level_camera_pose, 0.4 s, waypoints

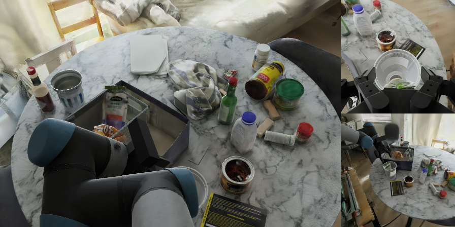R -1 610 340, 65 74 18, 32 -4 -95, 79. Camera 806, 0 76 65, 100 0 0
R500652335565574518532496405079

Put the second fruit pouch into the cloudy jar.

R486651368548587513559479422079
